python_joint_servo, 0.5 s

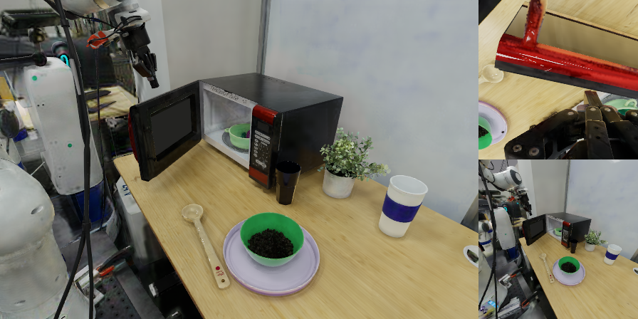R joints 12 -2 31 -110 -15 111 95, 450 348 344, 19 -14 -97, 74 67 5, 0. Camera 58 -473 572, 59 63 -50, 73 -68 1
arm.servo_j([0.206, -0.043, 0.546, -1.920, -0.255, 1.941, 1.652])
arm.gripper.move(0.000)

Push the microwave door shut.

arm.servo_j([0.273, -0.007, 0.618, -1.972, -0.319, 1.992, 1.594])
